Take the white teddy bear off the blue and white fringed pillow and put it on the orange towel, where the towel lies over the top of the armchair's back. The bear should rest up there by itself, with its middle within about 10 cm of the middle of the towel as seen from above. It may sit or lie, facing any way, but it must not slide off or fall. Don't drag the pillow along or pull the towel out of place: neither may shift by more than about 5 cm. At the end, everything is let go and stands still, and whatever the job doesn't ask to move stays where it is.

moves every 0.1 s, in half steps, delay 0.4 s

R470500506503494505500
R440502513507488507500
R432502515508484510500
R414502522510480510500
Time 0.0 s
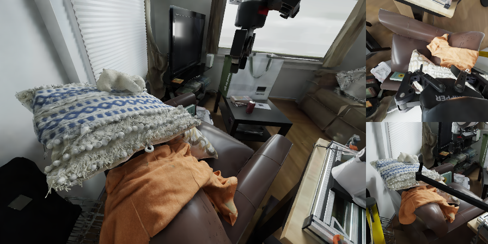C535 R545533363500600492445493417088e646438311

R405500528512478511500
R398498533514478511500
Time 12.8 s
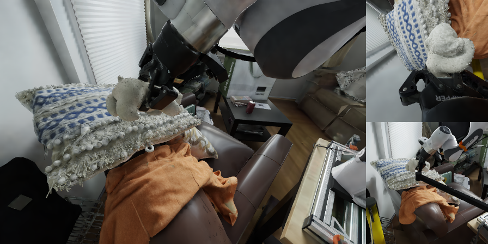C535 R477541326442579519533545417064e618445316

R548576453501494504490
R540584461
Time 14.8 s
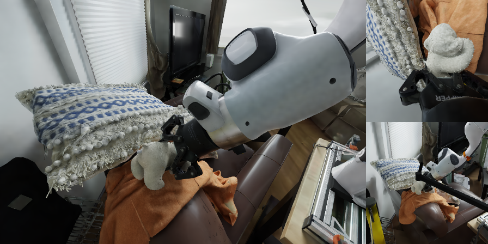C535 R489574312438575522533550420063e607451313

R509506487
R508506491
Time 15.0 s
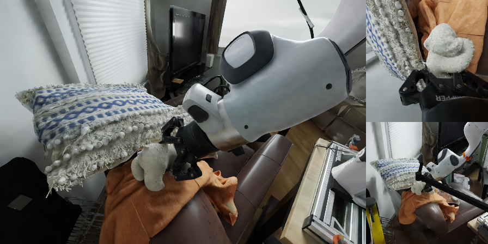C535 R489575312438575521533550420063e606452313

R507504493
R507504495
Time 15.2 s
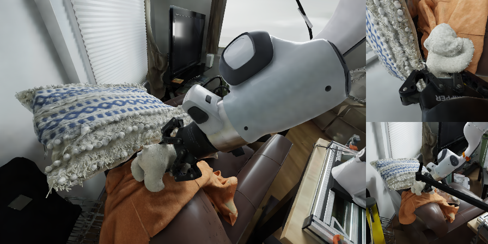C535 R489576311438575521534550420063e606452313

R507504497
R505502497
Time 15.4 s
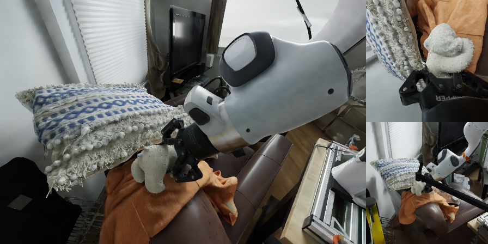C535 R489576311437575521534550421063e606452313

R504502499
R504502501
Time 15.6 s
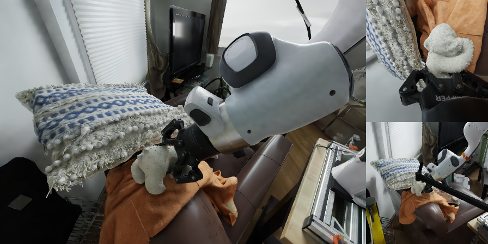C535 R489576310437575520534550421063e606452313

R504502501
hold
